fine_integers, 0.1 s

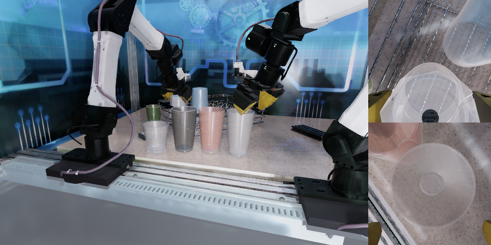R 177 -100 154, 22 33 -92, 83 -55 0, 92. L 432 208 121, 47 -15 -87, -32 -95 0, 71. Camera -508 -101 294, 92 28 -27, 29 -96 0
17737,-10019,15373,-25607,-13741,-5235,9246,43228,20761,12066,29232,-4764,7813,7086

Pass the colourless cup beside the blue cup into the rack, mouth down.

19398,-7879,13456,-25404,-13643,-5735,9300,43502,20535,10323,29221,-4718,7831,3028
